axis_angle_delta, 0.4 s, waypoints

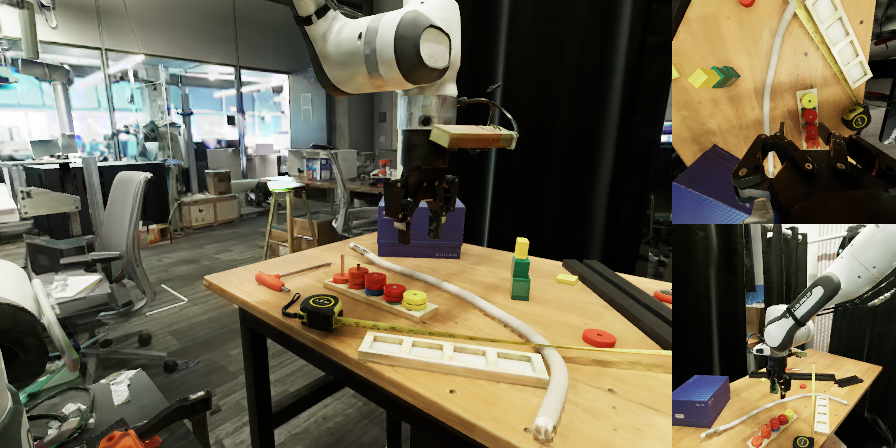R 571 97 113, -2 2 -100, -99 11 2, 58. Camera 78 -301 271, 61 76 -21, 78 -63 -2

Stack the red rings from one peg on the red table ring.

position: -3.6 1.7 -3.6; rotation: -0.12 -0.09 0.99 10.5
